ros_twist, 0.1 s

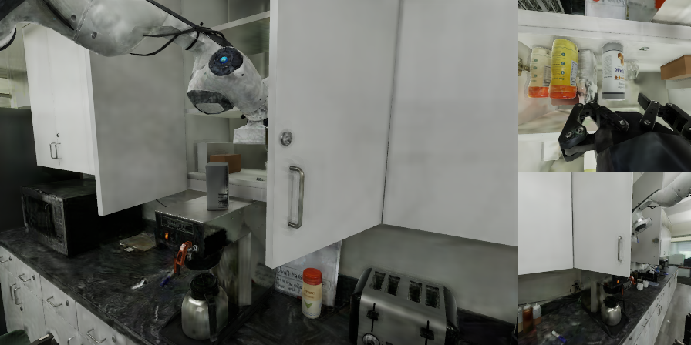R 777 -112 692, 88 21 -43, -23 97 0, 89. Camera 111 -585 688, 76 64 -14, 64 -76 1

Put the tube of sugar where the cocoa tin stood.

twist: {linear: {x: 0.000, y: 0.000, z: 0.000}, angular: {x: 0.00, y: 0.00, z: 0.00}}
gripper: {position: 0.089}
